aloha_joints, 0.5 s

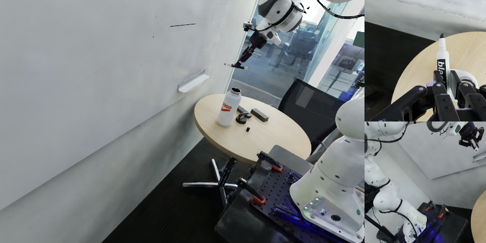R joints -35 11 -3 -114 26 129 103, 527 -332 388, 31 20 -93, 38 -92 -7, 16. Camera 165 678 685, 42 -71 -56, -77 -61 19
[-0.612, 0.185, -0.059, -1.993, 0.455, 2.258, 1.793, 0.19]

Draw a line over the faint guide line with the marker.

[-0.739, 0.392, -0.057, -2.108, 0.615, 2.376, 1.272, 0.00]
